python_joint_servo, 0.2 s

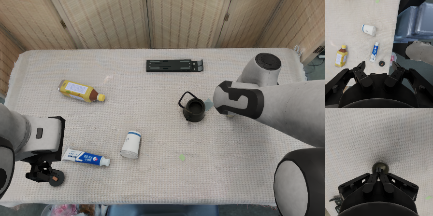R joints -9 21 -1 -130 0 151 52, 531 -347 54, 1 -1 -100, -95 30 -1, 1. L joints 1 -41 -1 -154 -1 113 44, 327 247 296, -1 0 -100, -100 -2 1, 85. Camera 209 -41 855, 39 -1 -92, -6 -100 -2
right.servo_j([-0.164, 0.360, -0.012, -2.269, 0.005, 2.643, 0.908])
right.gripper.move(0.001)
left.servo_j([0.009, -0.715, -0.017, -2.688, -0.013, 1.965, 0.770])
left.gripper.move(0.085)

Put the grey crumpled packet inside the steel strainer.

right.servo_j([-0.156, 0.259, 0.019, -2.254, -0.014, 2.510, 0.742])
right.gripper.move(0.000)
